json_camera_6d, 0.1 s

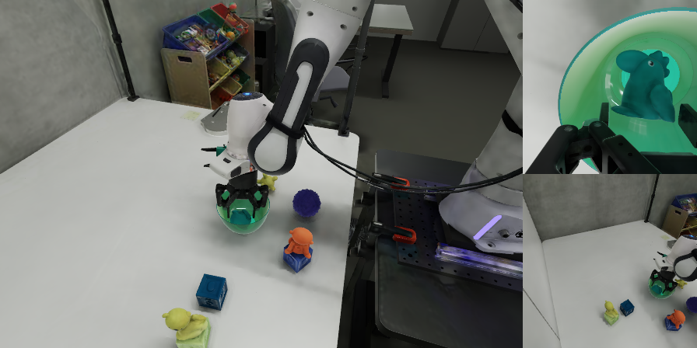R -58 115 798, -8 84 54, 100 3 9, 67. Camera 663, 0 -76 -65
{"arm": {"position": [-0.058, 0.115, 0.798], "rotation": [-0.058, -0.545, 0.837, 0.995, 0.034, 0.092], "gripper": 0.067}}

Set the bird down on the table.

{"arm": {"position": [-0.059, 0.120, 0.805], "rotation": [-0.060, -0.560, 0.826, 0.995, 0.036, 0.097], "gripper": 0.068}}
